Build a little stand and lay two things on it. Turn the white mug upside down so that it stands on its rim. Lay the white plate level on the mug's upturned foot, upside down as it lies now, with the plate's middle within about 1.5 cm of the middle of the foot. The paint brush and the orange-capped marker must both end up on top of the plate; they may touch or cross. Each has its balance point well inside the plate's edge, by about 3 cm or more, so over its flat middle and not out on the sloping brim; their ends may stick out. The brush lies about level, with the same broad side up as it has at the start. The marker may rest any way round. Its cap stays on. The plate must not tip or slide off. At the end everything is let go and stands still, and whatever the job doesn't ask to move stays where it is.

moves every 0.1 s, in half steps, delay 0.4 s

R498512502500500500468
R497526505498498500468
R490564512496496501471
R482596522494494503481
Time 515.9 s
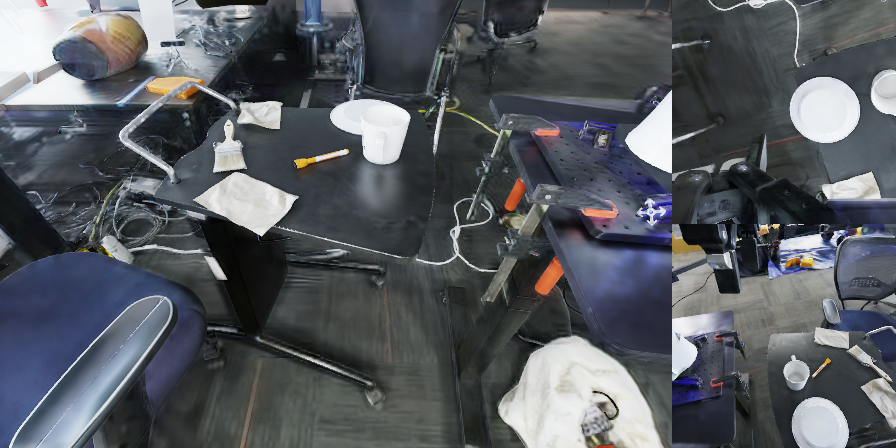C544 R555467420509597523462525411088e654405346

R475640531491490504491
R472668538489486504500
R469688540487484504500
R468694538487484504500
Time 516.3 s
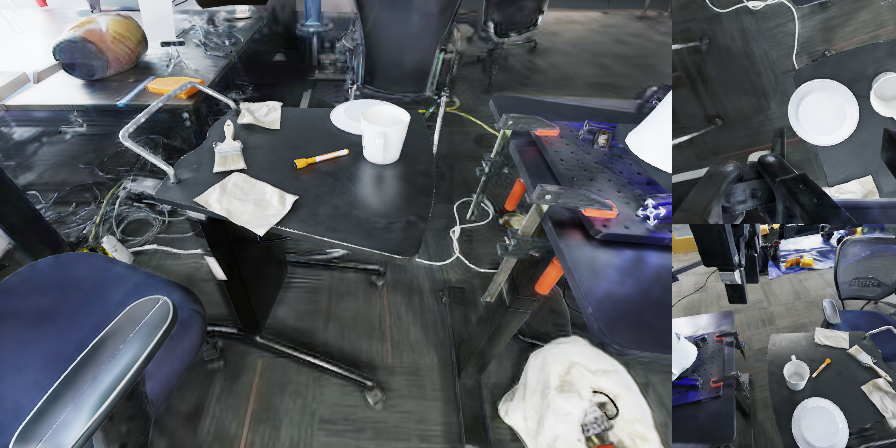C544 R554471421509597522463524410060e653404347

R464694537485484505500
R462694535485484505500
R458694536485484505500
R458694540487484504500
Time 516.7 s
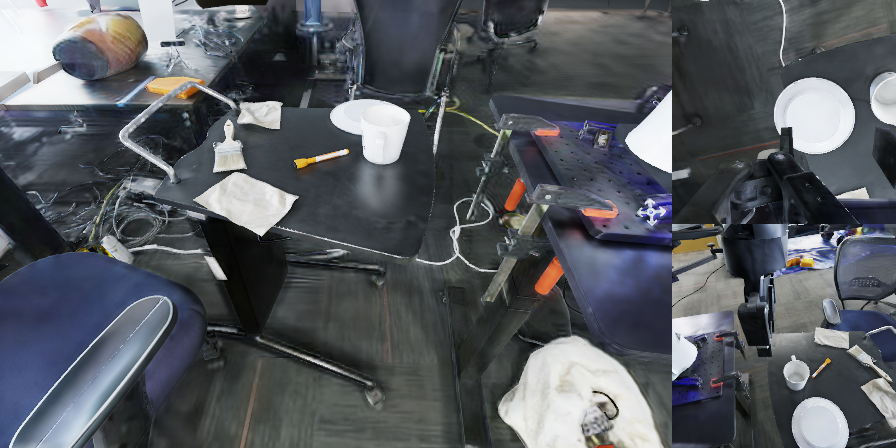C544 R551495426506598517467518408055e645402352

R457696544486484502500
R458696548488484502500
R461688552492486501500
R459680556494488499500
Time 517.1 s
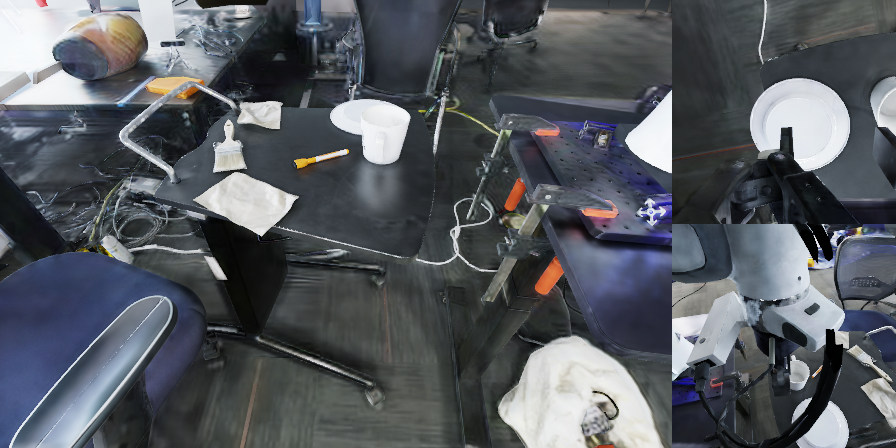C544 R547524431502599510473510404055e627400361

R460664550498490498500
R463652545498492500500
R468626538500494502500
R471604534
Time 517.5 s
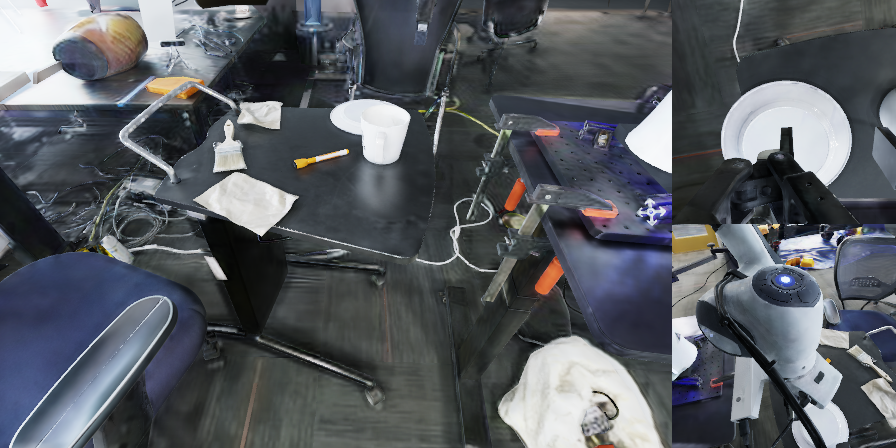C544 R544551434500600502479502402055e601405372

R475570529
R476546523
R479524518
R482508515
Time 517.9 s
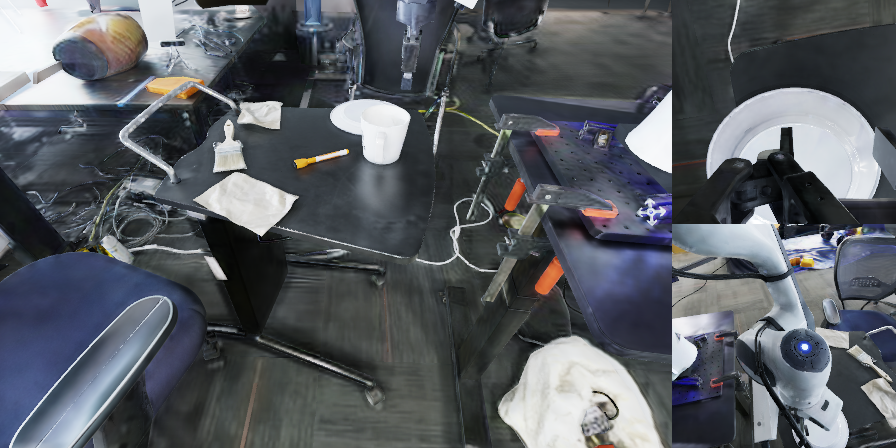C544 R541573438501600500482500402055e582417381

R484500513
R486498511
R487498508
R489498508
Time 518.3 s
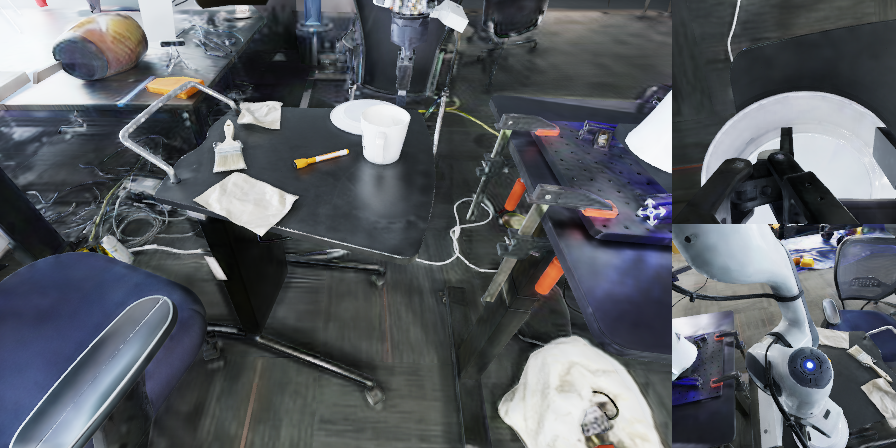C544 R540581440502600500482500402055e577423386

R491500508
R495500505
R496502503
R498502500
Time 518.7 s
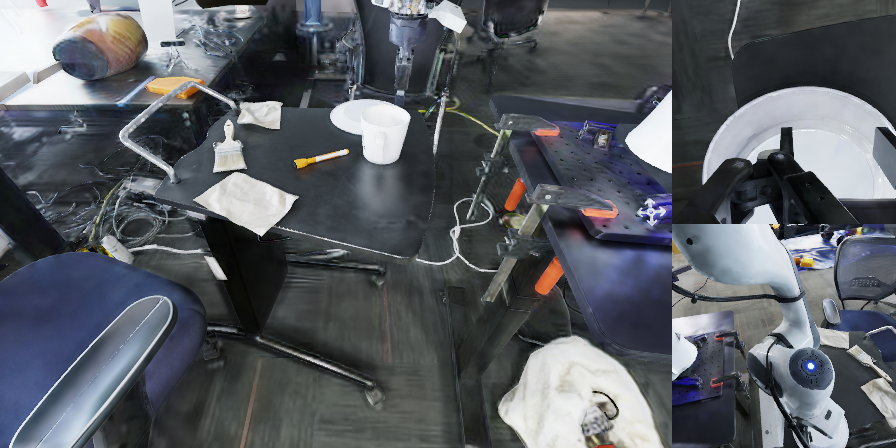C544 R539581441501600500482501402055e577424386

hold
hold
hold
hold
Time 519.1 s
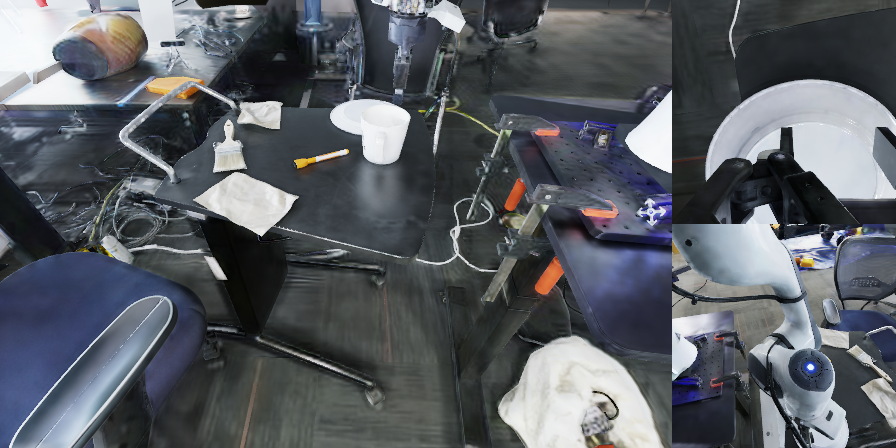C544 R538581441500600501483501402055e577424387

hold
R509520504500498498500
R518544509500494498500
R523556514500492498500
R528562517500492500500
R519552515
R508542511
R499528504
R494518501
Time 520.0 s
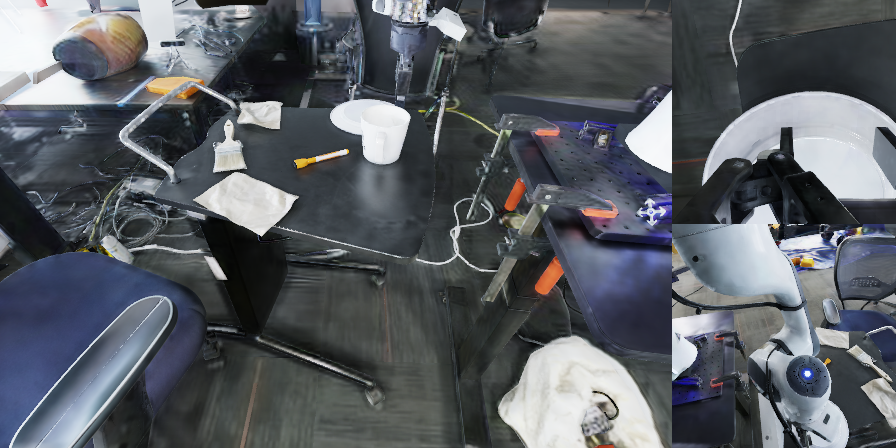C544 R540586442500600501485501401055e576427390

R494512499
R496510501
R494510503
R492510503
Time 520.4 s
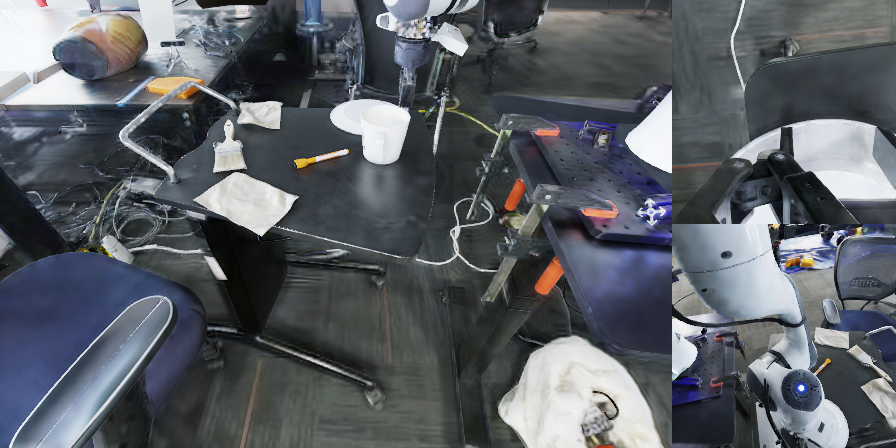C544 R542592444500600501487501401055e575431394

R487510504
R480510504
R470512503
R464512502
